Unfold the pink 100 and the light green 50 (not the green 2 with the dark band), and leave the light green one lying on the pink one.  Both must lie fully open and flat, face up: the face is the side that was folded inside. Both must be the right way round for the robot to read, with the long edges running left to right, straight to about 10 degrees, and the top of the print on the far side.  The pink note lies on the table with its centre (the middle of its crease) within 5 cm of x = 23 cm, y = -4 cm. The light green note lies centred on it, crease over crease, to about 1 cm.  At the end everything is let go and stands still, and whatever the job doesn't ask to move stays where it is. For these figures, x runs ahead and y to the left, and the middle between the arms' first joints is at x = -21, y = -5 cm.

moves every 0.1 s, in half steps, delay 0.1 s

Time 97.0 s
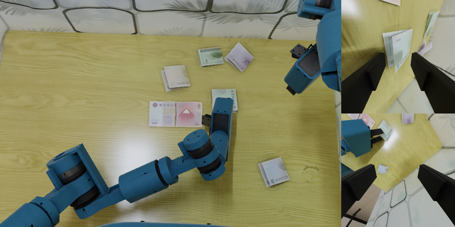C574 R578739338498600499573502568068e561619281 L541802340520571568500431572041e455764273

L500508526500500500494
L500508510500500500484
L501510496500500500484
L499508492500500500485
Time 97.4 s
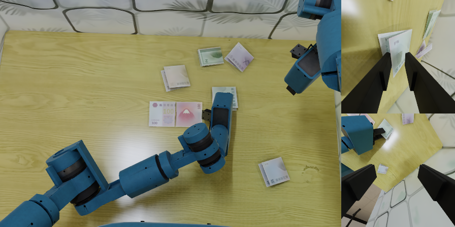C574 R578739338498600499573502568068e561619281 L542804344520571568500431572018e455763275

L499508492500500500490
L500498498500500500491
L500488502500500500492
L500468512500500500493
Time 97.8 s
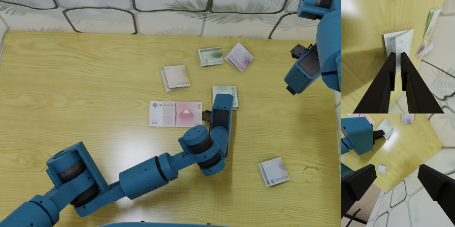C574 R578739338498600499573502568068e561619281 L542804344520570569500430571007e455763275

L499454520500500500494
L500434524500500500495
L500420522
L501402516
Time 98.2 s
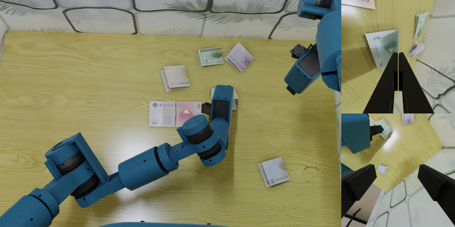C574 R578739338498600499573502568068e561619281 L540794347519571567500431573001e455759281

L503394509
L503434507
L501478508
hold
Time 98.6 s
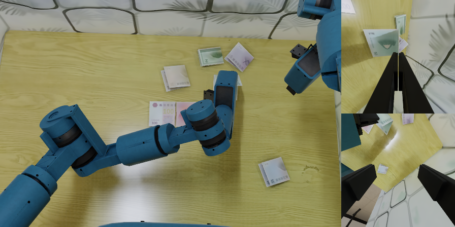C574 R578739338498600499573502568068e561619281 L541778349519570568500430572001e455747295

hold
hold
hold
hold
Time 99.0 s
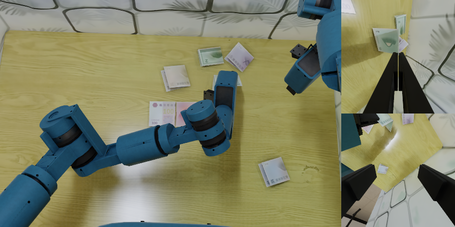C574 R578739338498600499573502568068e561619281 L541778349519570568500430572001e455747295

hold
hold
L473478489485502495499
L444458481469504493499
L451466492477502494499
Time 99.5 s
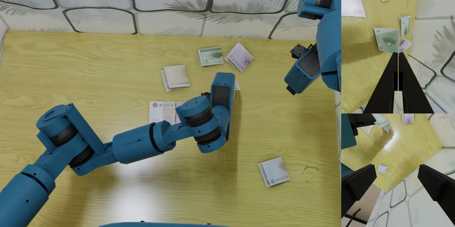C574 R578739338498600499573502568068e561619281 L537776346521576561500437578001e453748297

L468486497487502496499
L473496493488502496499
L473496491488500496499e470494523
L473496491488502498499e469490525
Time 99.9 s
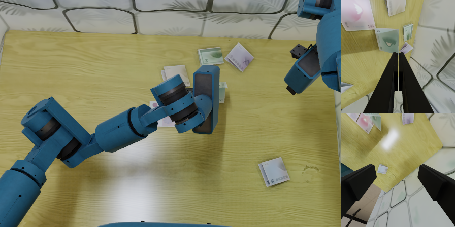C574 R578739338498600499573502568068e561619281 L531772345525581553499446584001e447747300

L472494497490502498499
L482496497492500499499
L481498495492500499499
L475496494490502496499
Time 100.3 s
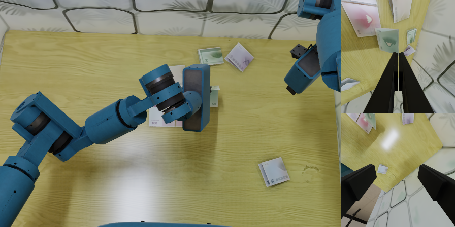C574 R578739338498600499573502568068e561619281 L525772343526585545499453588001e442746304

L473496493488502496499e469494517
L473498493488502498499e470492519
L474496496490502498499
L477498494490500498499
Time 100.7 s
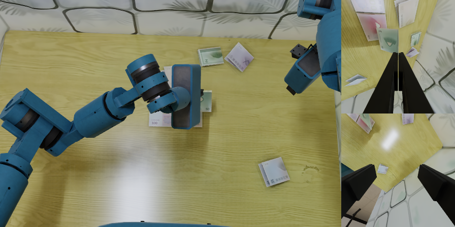C574 R578739338498600499573502568068e561619281 L520771341529588537500461592001e437746306

L480496497492500499499
L483496495492502499499
L483498495492502497499
L484498497494500497499
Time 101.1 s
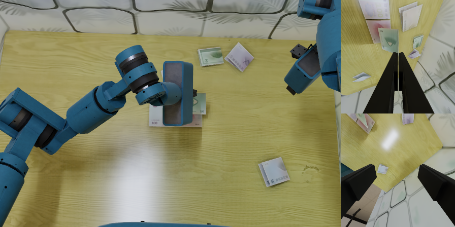C574 R578739338498600499573502568068e561619281 L516771340530590532500466594001e434746307

L486498498494500499499e482492511
L488498496e484490513
L488498500496500499499
L490498498
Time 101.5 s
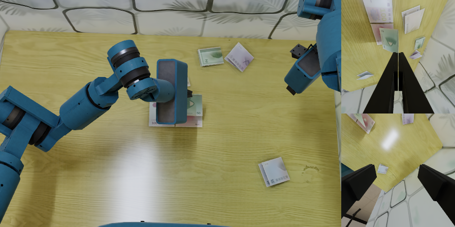C574 R578739338498600499573502568068e561619281 L513770339532591528501471596001e431746309

L490498498496500499499
L492500497
L492500497496500499499
L494500499
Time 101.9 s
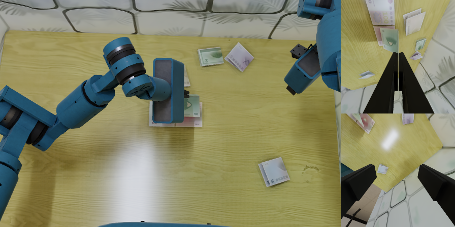C574 R578739338498600499573502568068e561619281 L512770339532591526501473596001e430746309

L494498499498500500499
L494498499
L496500499498502500499e488494508
L496500497e488494508
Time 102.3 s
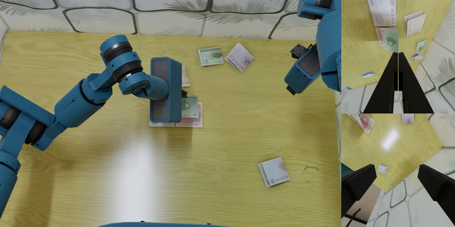C574 R578739338498600499573502568068e561619281 L510770338532592523501475597001e429746309

L494498501498500500499
L494500499
L494500499
L496500499498500500499
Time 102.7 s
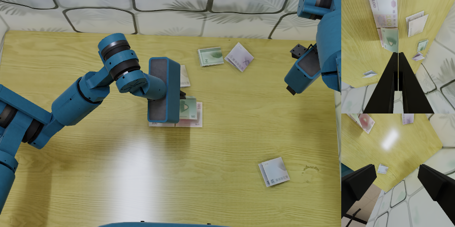C574 R578739338498600499573502568068e561619281 L509770338533592522502476597001e427746310

L496500499
L496498499496500499499
L496498499
L496500499
